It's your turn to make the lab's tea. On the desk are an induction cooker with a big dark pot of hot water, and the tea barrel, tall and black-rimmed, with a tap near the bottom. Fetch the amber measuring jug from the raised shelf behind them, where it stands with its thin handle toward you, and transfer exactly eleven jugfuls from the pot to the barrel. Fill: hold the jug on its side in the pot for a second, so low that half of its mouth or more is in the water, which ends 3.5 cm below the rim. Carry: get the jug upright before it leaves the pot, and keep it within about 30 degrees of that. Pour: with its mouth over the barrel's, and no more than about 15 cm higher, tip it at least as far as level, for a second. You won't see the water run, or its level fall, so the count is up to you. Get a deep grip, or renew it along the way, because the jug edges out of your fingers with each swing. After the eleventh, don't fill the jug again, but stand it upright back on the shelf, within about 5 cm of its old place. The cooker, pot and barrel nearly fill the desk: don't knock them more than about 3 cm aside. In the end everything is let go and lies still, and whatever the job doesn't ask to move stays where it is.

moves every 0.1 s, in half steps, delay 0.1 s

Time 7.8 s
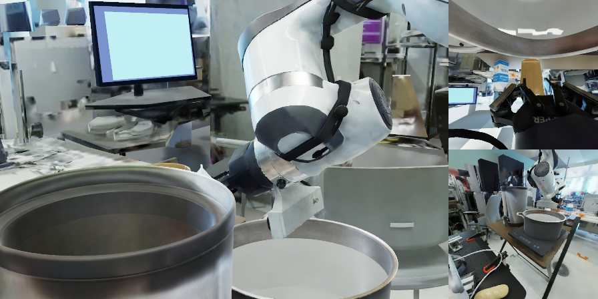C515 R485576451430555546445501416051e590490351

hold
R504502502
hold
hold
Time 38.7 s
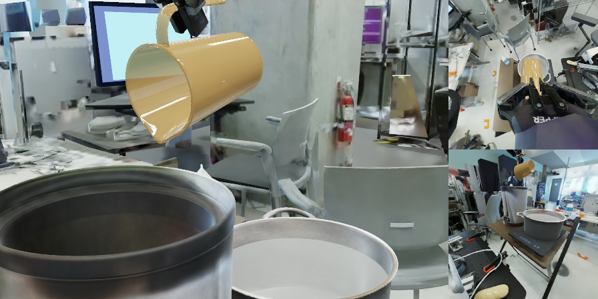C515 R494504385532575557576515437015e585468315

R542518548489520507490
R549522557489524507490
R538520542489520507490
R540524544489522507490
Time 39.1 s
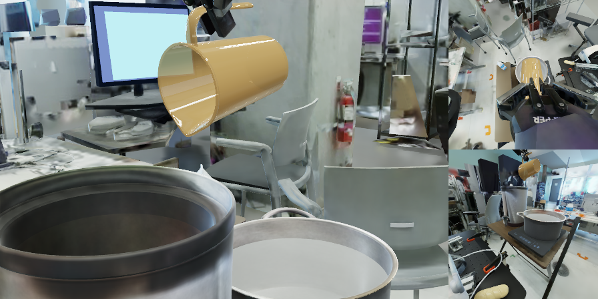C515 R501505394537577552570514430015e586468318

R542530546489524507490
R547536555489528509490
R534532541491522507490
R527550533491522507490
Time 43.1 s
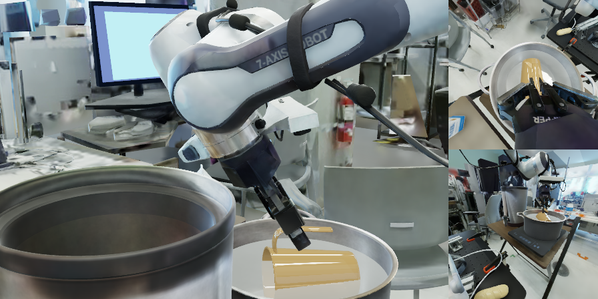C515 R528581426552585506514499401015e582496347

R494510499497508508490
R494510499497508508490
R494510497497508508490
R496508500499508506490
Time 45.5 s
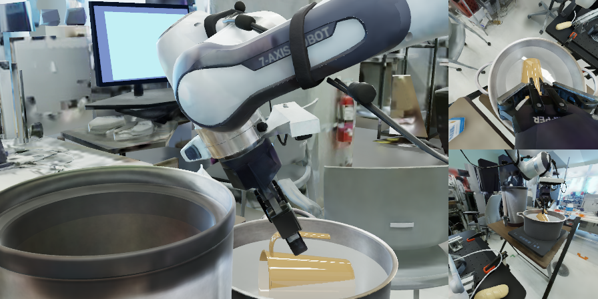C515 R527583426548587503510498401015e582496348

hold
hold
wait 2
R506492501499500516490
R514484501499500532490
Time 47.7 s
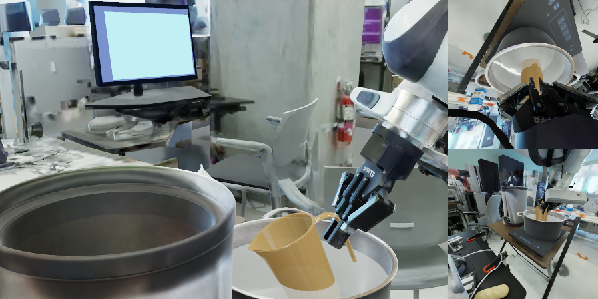C515 R537578422442581491512497401015e628463342

R464364477499492552490
R461344470500486544490
R454332472501474534490
R450326475501462528490
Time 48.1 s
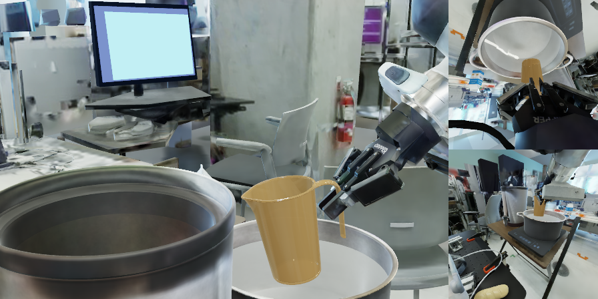C515 R533562417427567486516497401015e632460338

R459364490502468522490
R458364502502462522490
R457364504500454520490
R447348503498448518490
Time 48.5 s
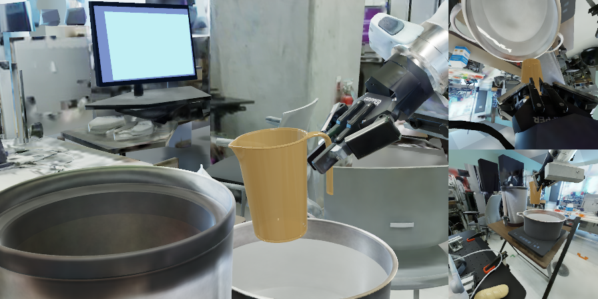C515 R527544411427563473534498406015e631458334

R435336504499446516490
R427336503499444516490
R425338503501444516490
R426368499501448516490
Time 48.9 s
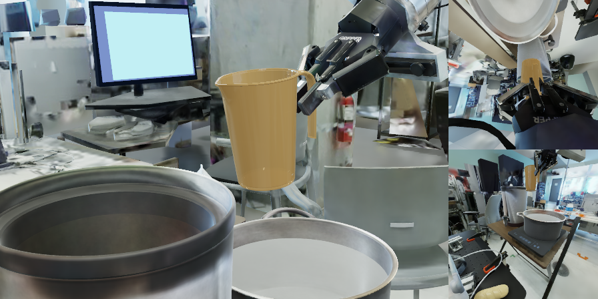C515 R519523406437563455558500419015e629461339

R426400495501452516490
R434430498499458514490
R435450490503464510490
R433458484507470507490
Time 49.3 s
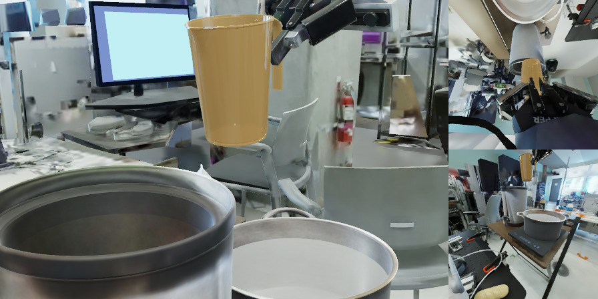C515 R509512399447564444575504434015e623467346

R432462476510472505490
R449466485508478505490
R450476479510482503490
R450490477514484501490
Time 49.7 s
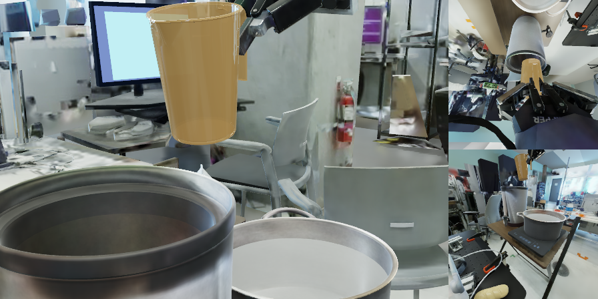C515 R499509392454568443582507443015e616470348

R443498467518484500490
R454496480514488501490
R452504477518492500490
R452512477524494496490
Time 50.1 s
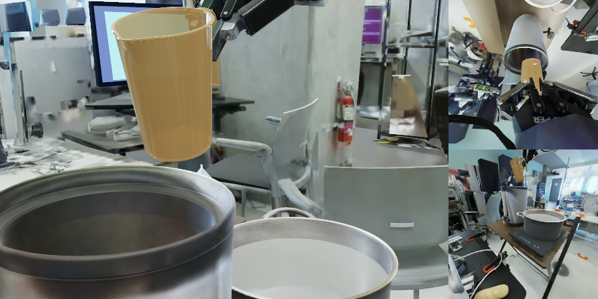C515 R492511384461574446586509451015e611470346

R454516474529496495490
R462506472537500491490
R474492478545504486490
R487482485550506483490
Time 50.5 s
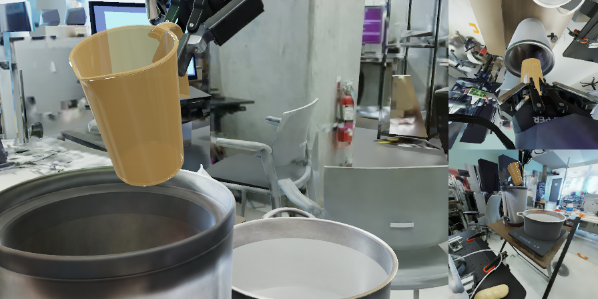C515 R484514377466584458588513454015e607468340

R493476489552508481490
R495476493552510479490
R494478495552510479490
R492480497552510479490
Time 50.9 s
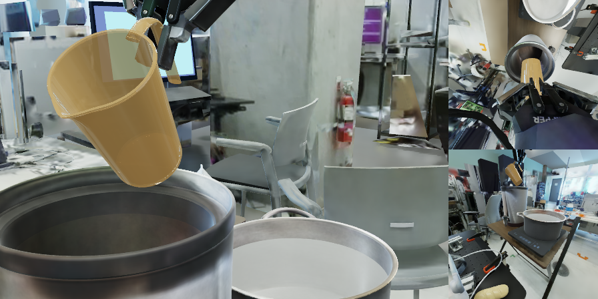C515 R483511372477596483588514455015e605462330

R492482499550510481490
R490484501550512481490
R492484501548512478490
R494486501548512476490
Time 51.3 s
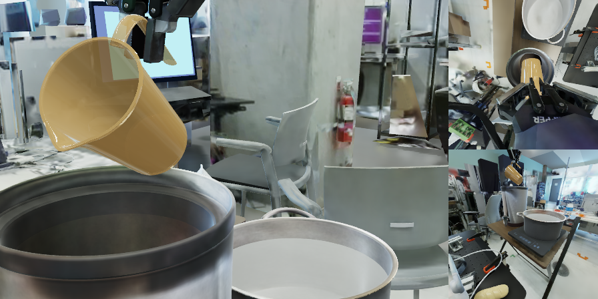C515 R481510369488599512588516456015e602460323

R498486502544512478490
R497486508530510485490
R497484510530510483490
R499484516534510481490
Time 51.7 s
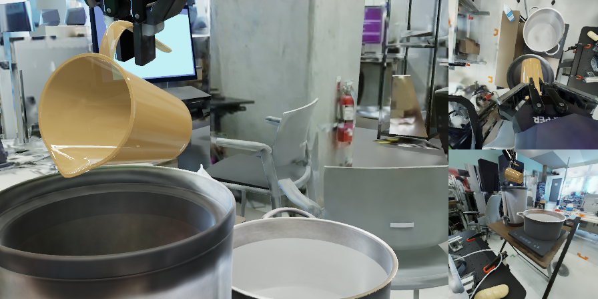C515 R481509366499594533588517456015e598460318

R495486514540512478490
R487492505542512476490
R486500505542514476490
R485504509542514476490
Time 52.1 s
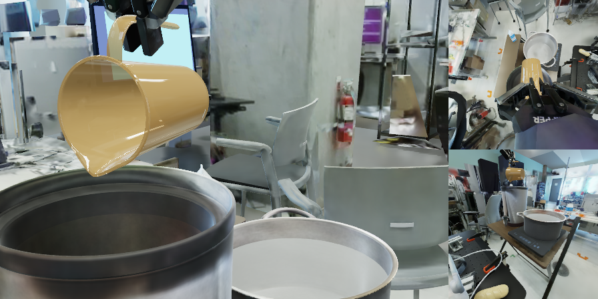C515 R482507365511582556589517458015e593462314

R487506513528512484490
R486506517513510491490
R490502519502510496490
R494498522498508498490
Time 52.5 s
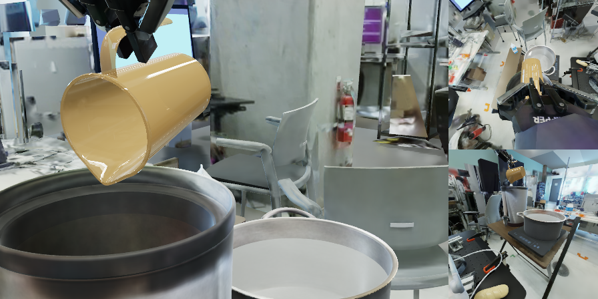C515 R481508365517573566589517458015e588464312

R492498517496508498490
R493500513496506498490
R489500509
R487494509
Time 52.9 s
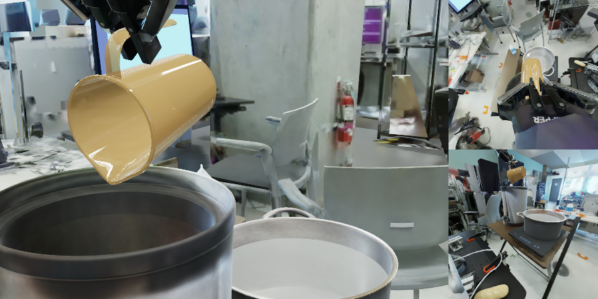C515 R482510366520573565588515455015e586466312

R489484507
R495480506
R500482504
R502490502
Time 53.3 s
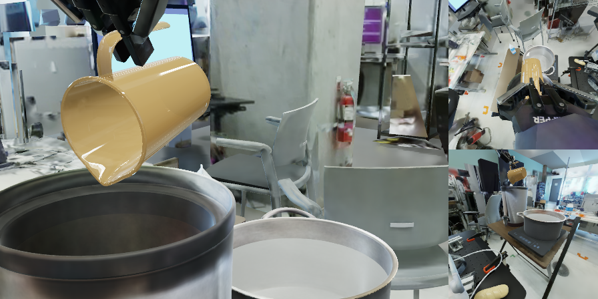C515 R480508367520574564588516454015e584467313

hold
hold
R502502498
R502502498
R502502498
R504502498
R504502498
R504502498
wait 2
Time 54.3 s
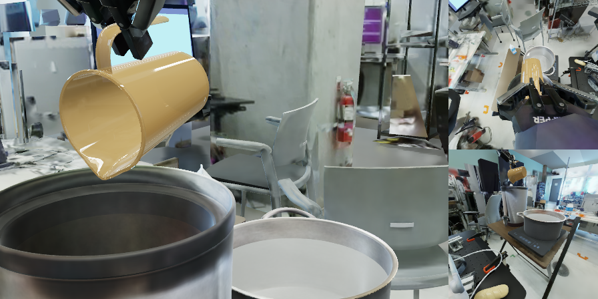C515 R480508367520574564588515455015e584467313

hold
hold
hold
hold
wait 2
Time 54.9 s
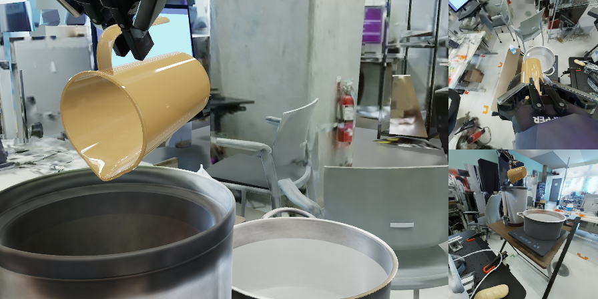C515 R480508367520574564588515455015e585467313

hold
hold
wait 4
R514496523498510504490
R532490547496520504490
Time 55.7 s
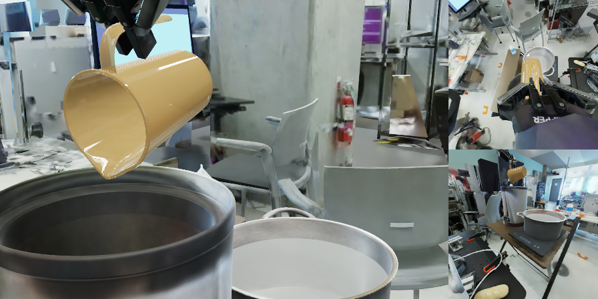C515 R481507368521574564588515454016e585467313

R546484567491528505490
R537486552492524503490
R540488550492524503490
R542492548492526503490
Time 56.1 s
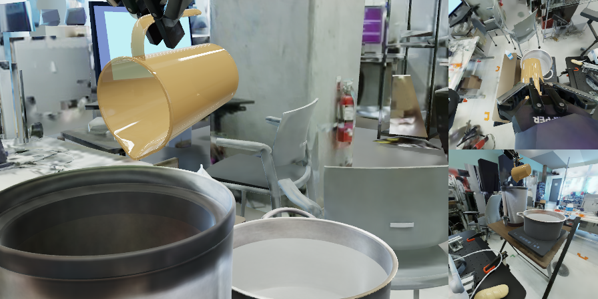C515 R488506378526575560582516445016e586467316

R547496557492530503490
R534498541492522501490
R536504545492522501490
R538512546492522501490
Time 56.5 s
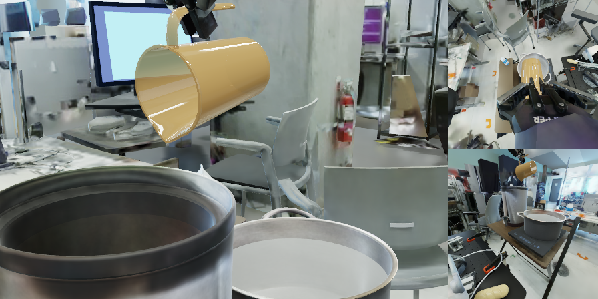C515 R495504387532577556575516436016e587467318

R545516556490524503490
R532514543492520503490
R534518545492520503490
R536524545492522503490
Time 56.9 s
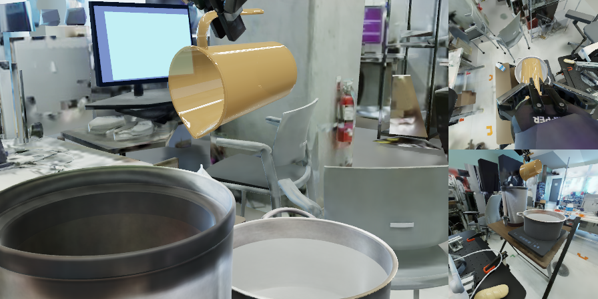C515 R503506396536579550568515428016e589467322

R541530552490526503490
R529526539492520503490
R519546534492522501490
R510566525490522503490
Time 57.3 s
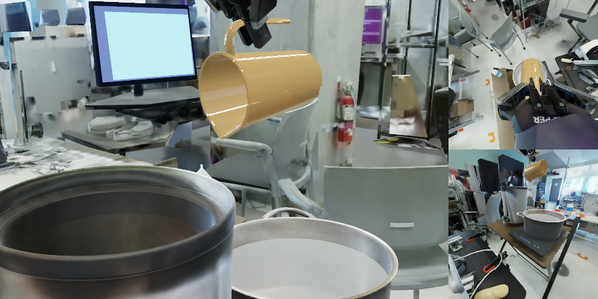C515 R510509404540580544560513421016e590468325

R510584525490526503490
R502568520492520501490
R500572520492518501490
R497578516494516503490
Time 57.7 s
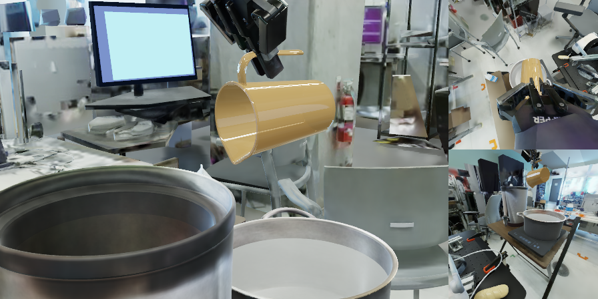C515 R514519407545581537552510415016e589471328

R497588516492518503490
R495570514494514503490
R499576516494514503490
R500580518494516503490
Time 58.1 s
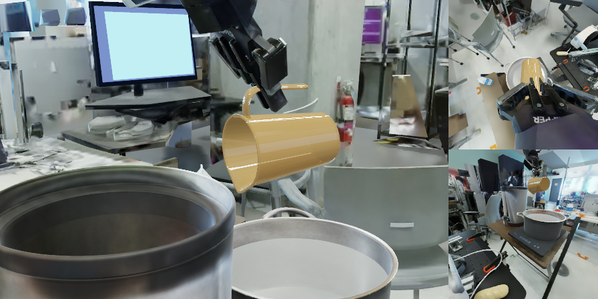C515 R515530410546583531545508411016e588474332

R506590521494518503490
R501572516496514502490
R506572523494516501490
R512572527494518503490
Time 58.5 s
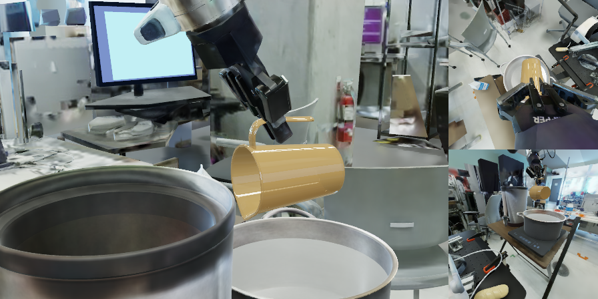C515 R518540414548584525538506408016e588477335

R517580534494522503490
R509564529494518503490
R509568529494518503490
R505572529494518503490
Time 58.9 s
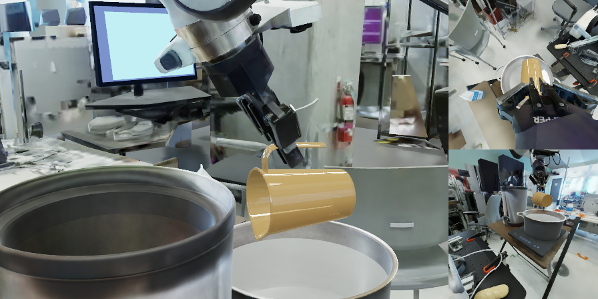C515 R524550419550585518529504404016e588480339

R505582533493520505490
R498564526494516503490
R494572522496516504490
R488580519496516504490
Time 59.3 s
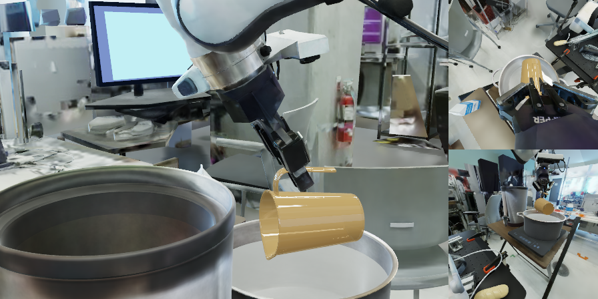C515 R528559423550586512521501402016e588484343

R487588515495516506490
R485576513496512504490
R485568511496510504490
R483560508498508504490
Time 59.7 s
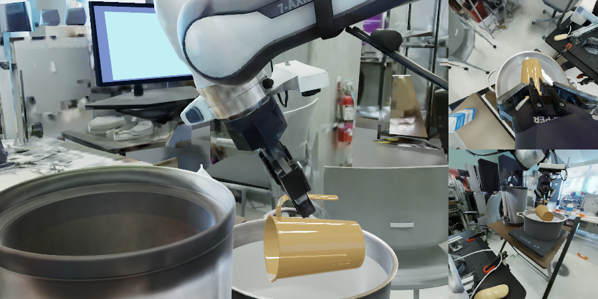C515 R529570425550586507515500401016e587488346

R481554506498508504490
R482548504498506502490
R482542504498506502490
R482536504
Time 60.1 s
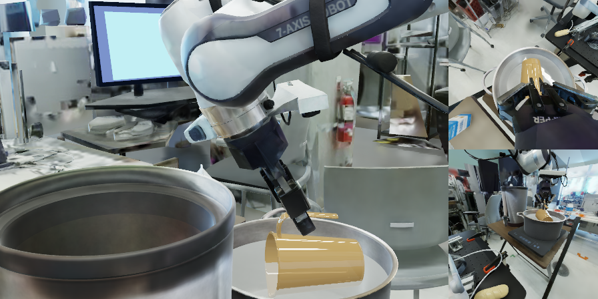C515 R529576425550587506512499401016e586491348

R480534502
R482532502
R482532502498504502490
R484532503
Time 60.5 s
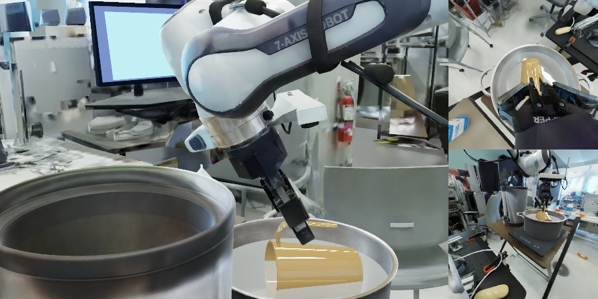C515 R529579426550587505512499401016e586493349

R482526502
R482520502
R482516502
R482514500
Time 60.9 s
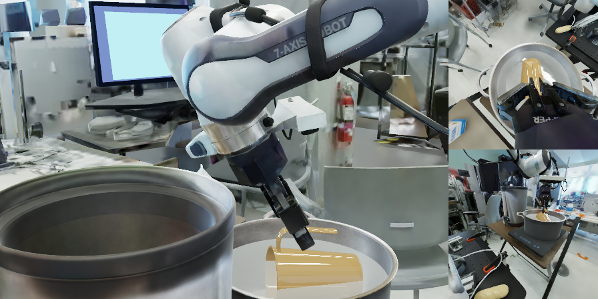C515 R529581426550587504511499401016e586494349

R482512500
R482514500
R482510500
R484506501
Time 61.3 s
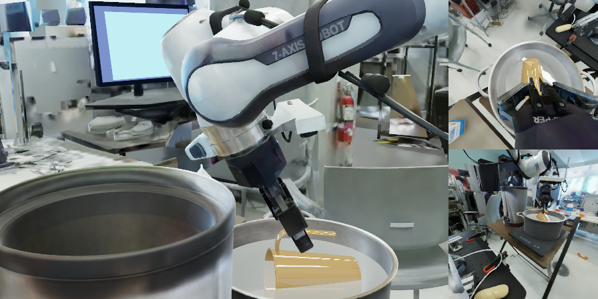C515 R528583426549587504510498401016e585495349

R488498499
R494494497
R502492498
R504492498
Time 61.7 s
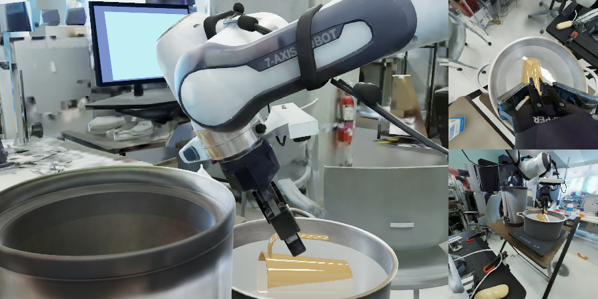C515 R526583426548587504510499401016e584497350

R506496499
R504498498
R504500498
hold
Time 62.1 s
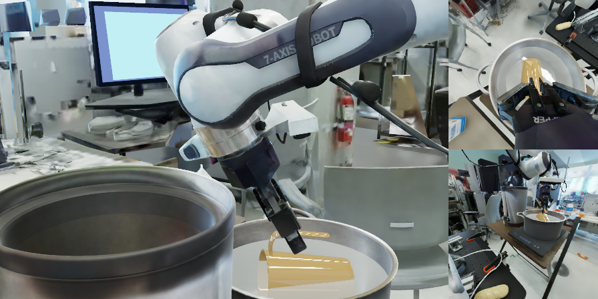C515 R526583426549587503510498400016e585496350

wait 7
R510492499499500516490
R516484499497498534490
R522476500496498548490
R537466495495498556490
R543464488495496556490
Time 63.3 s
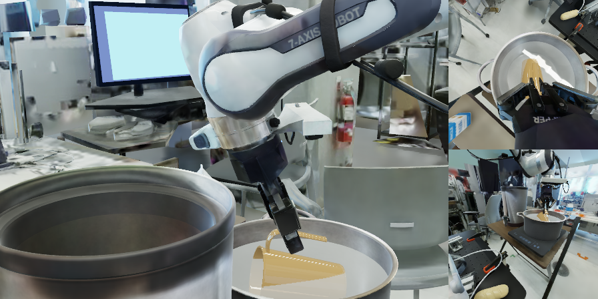C515 R526582428531595502509499400016e593488350

R544468478495496556490
R541476474495494556490
R537482473497494556490
R534488477499494556490
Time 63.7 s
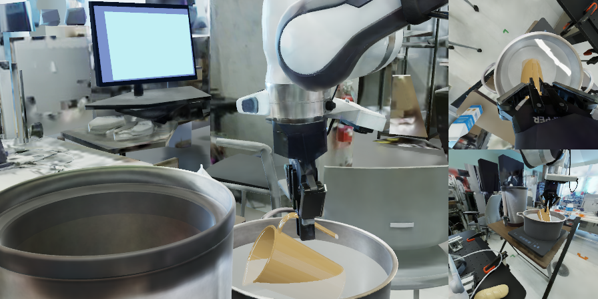C515 R530579428502600498509497400016e609474349

R534490481499494556490
R532492485499494556490
R529494491501494556490
R525494494501494554490
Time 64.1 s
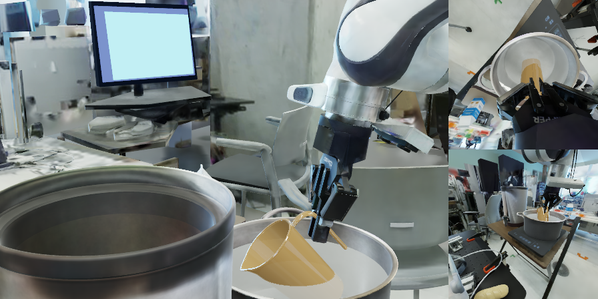C515 R534580426473596493511496401016e621468347

R520496496503496555490
R513482493503496555490
R505468490503496556490
R491432485503496556490
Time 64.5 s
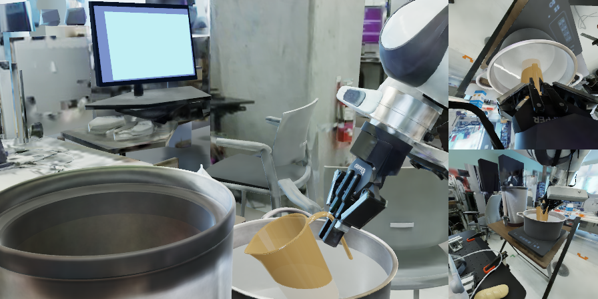C515 R536579424447585490512496401016e632466346

R482402480503498558490
R472374477503494551490
R467360471502490540490
R463352470501476530490
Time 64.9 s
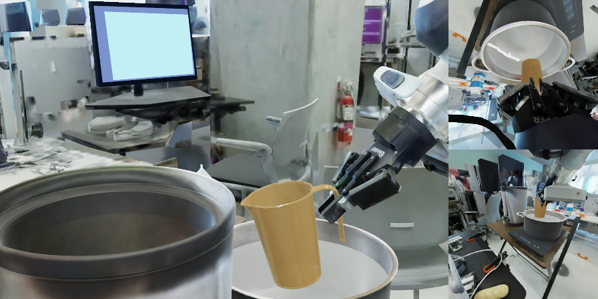C515 R532564419427567488514497401016e641465344

R462346472502464522490
R460344480504454518490
R459342490505450516490
R456346494505446513490
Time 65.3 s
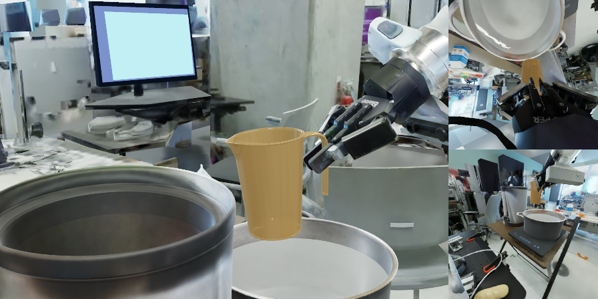C515 R526543412425560471534497406016e642463342

R450348495505446509490
R442354497505446509490
R438358498505448509490
R436388494505452509490
